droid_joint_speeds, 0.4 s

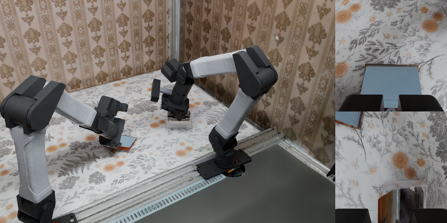R joints 16 69 43 -42 -2 -46, 236 -266 74, 37 14 -92, 83 -49 26, 15. L joints -54 100 49 3 -8 -8, 251 -4 14, 51 -46 -73, -67 -74 0, 0. Camera -630 252 762, 74 -39 -55, -47 -88 0

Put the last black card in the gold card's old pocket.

[0.01, 0.00, 0.00, -0.01, 0.01, 0.01, 0.80, 0.00, 0.00, 0.00, 0.00, 0.00, 0.00, 1.00]
